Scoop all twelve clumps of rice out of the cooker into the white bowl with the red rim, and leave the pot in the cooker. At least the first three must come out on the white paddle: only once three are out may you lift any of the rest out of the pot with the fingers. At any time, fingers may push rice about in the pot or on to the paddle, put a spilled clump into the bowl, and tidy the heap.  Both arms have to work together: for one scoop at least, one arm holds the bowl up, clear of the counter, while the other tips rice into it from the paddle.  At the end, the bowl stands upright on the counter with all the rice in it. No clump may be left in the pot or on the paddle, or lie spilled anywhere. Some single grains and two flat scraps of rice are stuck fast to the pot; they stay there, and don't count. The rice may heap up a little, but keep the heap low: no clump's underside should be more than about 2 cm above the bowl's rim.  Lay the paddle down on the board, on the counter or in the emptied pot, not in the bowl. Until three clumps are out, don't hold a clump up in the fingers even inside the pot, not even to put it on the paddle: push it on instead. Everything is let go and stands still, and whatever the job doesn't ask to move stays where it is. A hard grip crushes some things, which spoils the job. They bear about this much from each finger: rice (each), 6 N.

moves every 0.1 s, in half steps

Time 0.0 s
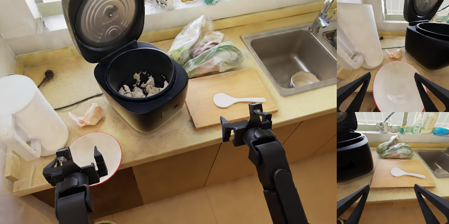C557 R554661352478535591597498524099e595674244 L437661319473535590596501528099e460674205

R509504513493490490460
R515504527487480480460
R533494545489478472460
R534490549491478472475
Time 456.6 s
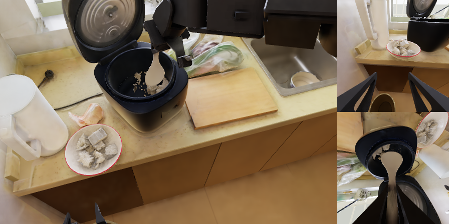C557 R491617376465591524419484443016e567547322 L444675284467524591594500534070e482664166

R490476514511456491490
R497496512510456488490
R497500510511454484490
R497498512513456485490e493522508
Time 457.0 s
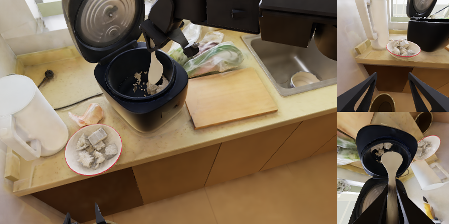C557 R490616376467593518445497416016e566549323 L444675284467524591594500534070e482664166

R505530510508478494490e510538515
R508564500
R526586497
R531588494
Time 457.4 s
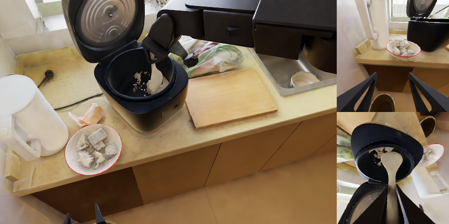C557 R489629375466592518451498413016e567557326 L444675284467524591594500534070e482664166

R527578500e524554517
R523572498e522556517
R515556500497504503490
R514540502
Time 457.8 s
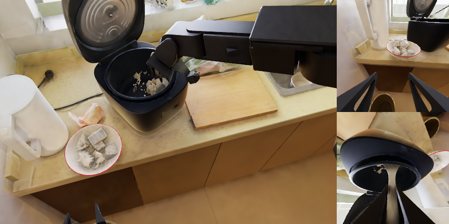C557 R491641375467592518450499413016e568566329 L444675284467524591594500534070e482664166

R510520501
R510510501
R512504501
R512504503
R512504503
R510504503
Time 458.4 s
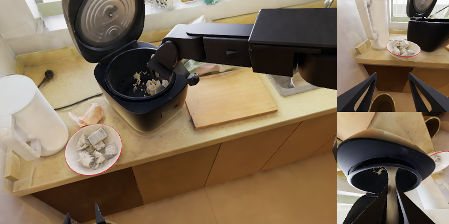C557 R491643375466592518450499413016e568567329 L444675284467524591594500534070e482664166

R510504503
R506502502
hold
hold
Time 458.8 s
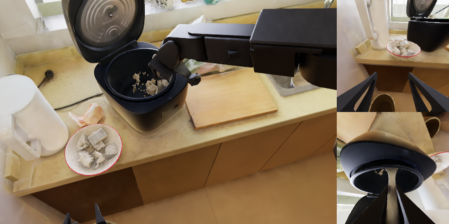C557 R492644375467592518449499414016e569567329 L444675284467524591594500534070e482664166

hold
R501506498
R501512498
R501518498
R501512498
R500514500e505518504
